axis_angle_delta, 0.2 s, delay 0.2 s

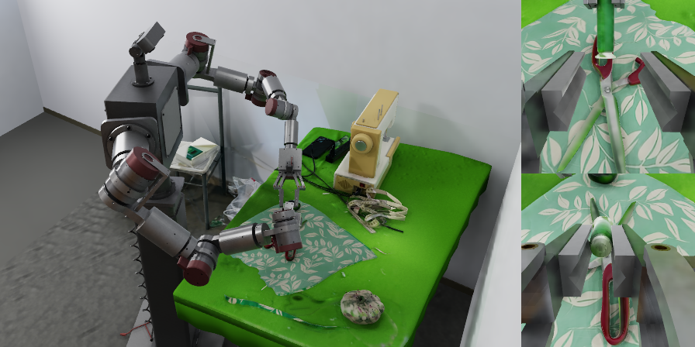R 440 -146 126, 2 75 -66, 100 -6 -3, 14. L 432 -55 127, 3 -79 -61, -100 -1 -4, 40. Camera 490 -1560 1284, -9 82 -56, 99 10 0

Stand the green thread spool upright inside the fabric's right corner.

right position: -1.2 -9.1 -0.9; rotation: -0.97 0.11 -0.21 27.9; gripper: 0.0
left position: -1.4 7.6 5.8; rotation: 0.43 -0.81 0.40 0.9; gripper: 4.0
